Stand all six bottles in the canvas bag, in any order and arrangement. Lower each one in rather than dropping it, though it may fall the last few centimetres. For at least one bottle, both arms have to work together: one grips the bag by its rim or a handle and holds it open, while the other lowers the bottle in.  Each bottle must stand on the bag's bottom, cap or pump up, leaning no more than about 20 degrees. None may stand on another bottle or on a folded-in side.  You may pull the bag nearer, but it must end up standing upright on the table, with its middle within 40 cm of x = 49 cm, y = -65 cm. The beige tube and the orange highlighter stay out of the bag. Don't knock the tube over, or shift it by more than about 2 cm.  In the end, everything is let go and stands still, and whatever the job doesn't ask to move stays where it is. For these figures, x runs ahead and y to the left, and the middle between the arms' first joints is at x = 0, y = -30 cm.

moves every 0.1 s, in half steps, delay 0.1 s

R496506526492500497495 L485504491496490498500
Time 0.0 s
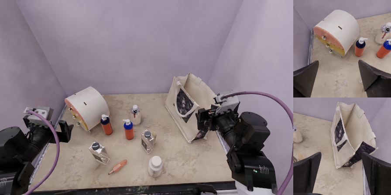C545 R563607341487517598597480516087 L411623334506522597599511492087

R492512552482498495495 L467506482492480495500
R490516580475498490489 L456508473490470495500
R493516596471500488492 L448502468490466493500
R498512584475502486495 L456494467494468494500
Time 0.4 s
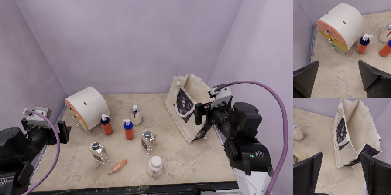C545 R561611351485529594596481521076 L407627332497529596600510500087

R499508574477502486492 L454486465496468494500
R497502570479500486492 L456486465499468492500
R495494566483500487494 L458486467499468492500
R493500572481498487492 L456486467499468492500
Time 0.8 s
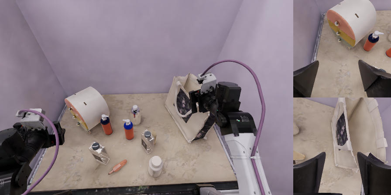C545 R560615366486544589595480525068 L400628328483534593599507515087

R493510572477498486493 L458484467499468492500
R495510570475498486495 L458484467499468492500
R495516570475496486492 L458486469499468492500
R496520562475496486492 L460490471499470492500
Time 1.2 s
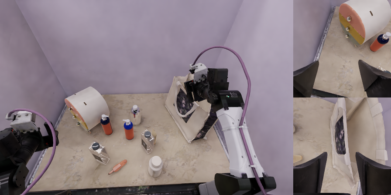C545 R559617380487556582593479529060 L394628323471537588596505529087

R496522554475496488494 L462492473499472492500
R496516534481496491500 L473488480498478494500
R499520518485498491492 L479486482500482496500
R502524504488498493493 L481484485502484496500
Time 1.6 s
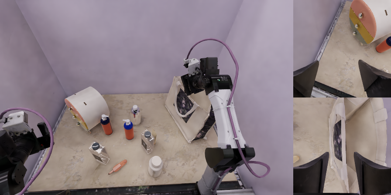C545 R559622389488565575592479533052 L389629320463541583592503540087

R502516506492498493495 L479484482502484496500
R501512512496498494500 L481484485504484496500
R503512514496498494500 L487482489504488498500
R503510512 L491482491504490498500
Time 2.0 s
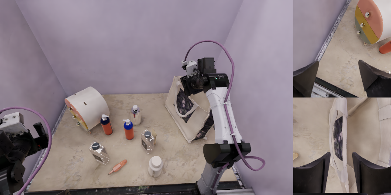C545 R559626390489569572592479534047 L386630319458543580589502546087

R503506512 L489482491504490498500
R505502512500498496500 L487480489504490498500
R505506514 L487480491504490498500
R505504514 L492480493504492500500
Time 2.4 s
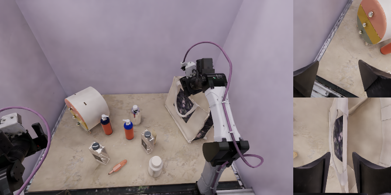C545 R559628391489570570591479535047 L384631317455545577587501550087

R501498510 L496480496506496500500
R499492508 L500478498506496500500
R502490506 L498478498506496500500
R502490506 L500478498506498500500
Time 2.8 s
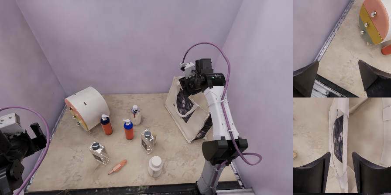C545 R559629392489571570591479536047 L384631317454545577586501551087

R502490506 L500478498506498500500
R500490506 L500480498506500502500
R502492506 L500488498
R502494504
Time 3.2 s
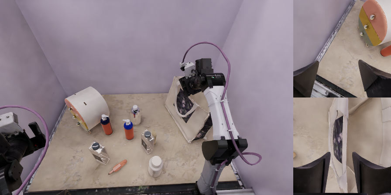C545 R559628392489570570591478536047 L384628317454543577586500551087

R502496502
hold
hold
hold
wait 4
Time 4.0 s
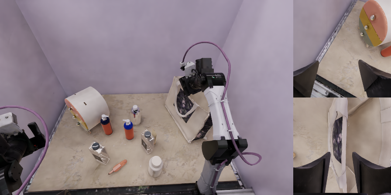C545 R559628392489570571591478536047 L384628317454543578586500551087

hold
R506522504
R511546509500502500500
R516562507
R518554503
R516526505508502501500
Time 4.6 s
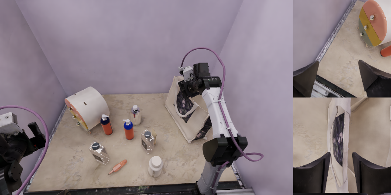C545 R561640394490574567591479536047 L384628317454543578586500551087

R512508503512500501500
R508496501512500501491
R506496496508500501491
R504492494506500502460
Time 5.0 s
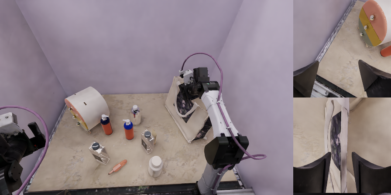C545 R562642395491572569591478535039 L384628317454543578586500551087

R503492492504500502460
R503494488502500502473
R507494486
R503494486
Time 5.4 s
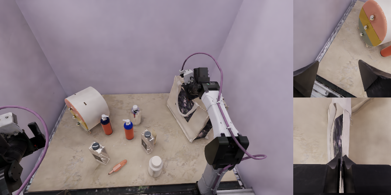C545 R562642396491571570591478535003 L384628317454543578586500551087

R503496486
R495474484504500494498
R489454481507502488498
R470444474507506486498
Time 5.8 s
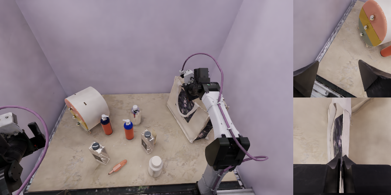C545 R562642395492571570591477534003 L384628317454543578586500551087

R454438467507510484498
R437440457509514489498
R435444453509518493498
R441454450508524497498
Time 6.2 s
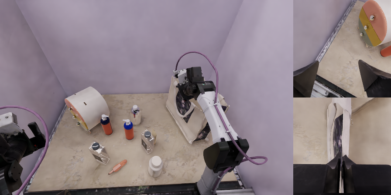C545 R552637390496571571590471534003 L384628317454543578586500551087

R447464452506528496498
R447478454506530498498
R447488454506530500498
R453502457506528504498
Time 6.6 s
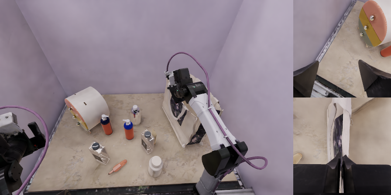C545 R543636384501571571591470528003 L384628317454542578586500551087

R459518455503528508498
R474532466501524510498
R483532481503522512498
R490514495507518511498
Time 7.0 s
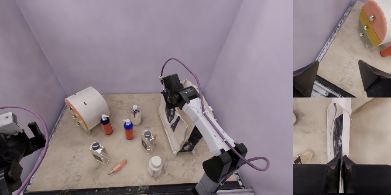C545 R535641377504572569595475521003 L384628317454542578586500551087

R496500502508514507498
R496496504506510502534
R496496504504506500534
R496498502504506500528
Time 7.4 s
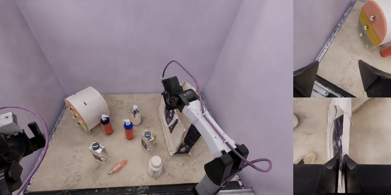C545 R535641377505571570596477516034 L384628317454542578586500551087

R496500500
R496500498
hold
hold
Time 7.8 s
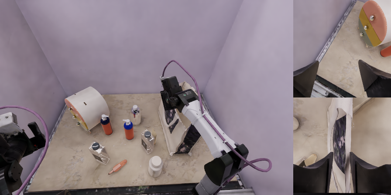C545 R535641377506570571596477514035 L384628317454542578586500551087

R494470498
R486438497
R464400493500494500513
R447392486500490498513
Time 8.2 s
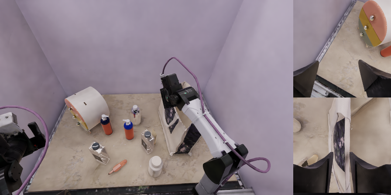C545 R532630378504566575597479513039 L384628317454542578586500551087

R432442473494484496521
R426492467490478495513
R426530465486476493509
R445532478488482495500
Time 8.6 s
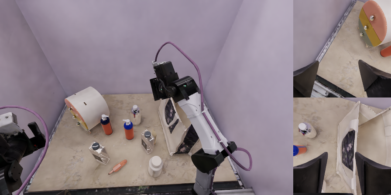C545 R519618375495562578596481521060 L384628317454542578586500551087

R435532489492480497512
R424536495494478500512
R404538497496472504509
R416534502498474504500
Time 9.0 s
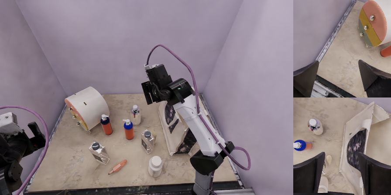C545 R510620372488562577594481530071 L384628317454542578586500551087

R412532504498474506512
R407532505499472508512
R392532502501468508509
R406534503500470506500
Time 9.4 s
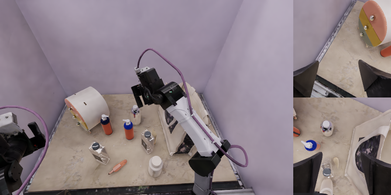C545 R499622371478561576591484538083 L384628317454542578586500551087

R406532503500470506500
R403534505499468508500
R394538502499466508500
R406538501498468506500
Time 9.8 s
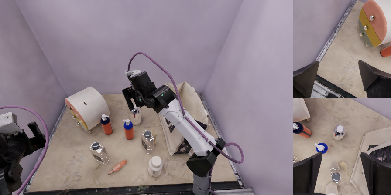C545 R487625370468558574587488548083 L384628317454542578586500551087

R404540501498468506500
R402540501498466506500
R392542500499464508500
R408540499500468506500
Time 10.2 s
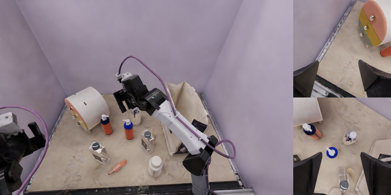C545 R477628370459557571583491556083 L384628317454542578586500551087

R406540499500468506500
R406542499499468508500
R394546498499466508500
R408542497497470508500
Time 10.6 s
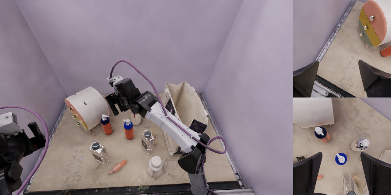C545 R464634369448556565576494565083 L384628317454542578586500551087

R412546498499470508500
R414542502501470510500
R412540504503470512500
R420546502501472508500
